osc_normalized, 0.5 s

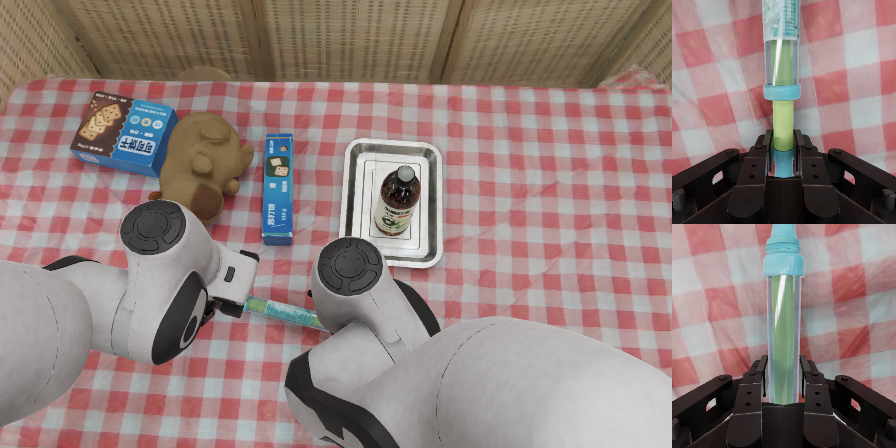R 389 -20 31, -2 -1 -100, -99 14 2, 25. L 418 197 30, 1 0 -100, -99 14 -1, 17. Camera 239 -14 866, 37 3 -93, 11 -99 1

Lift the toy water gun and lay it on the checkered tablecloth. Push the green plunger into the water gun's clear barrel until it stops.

[0.004, -0.004, -0.044, 0.000, 0.000, 0.000, 0.99, 0.000, 0.001, -0.046, 0.000, 0.000, 0.000, 1.00]
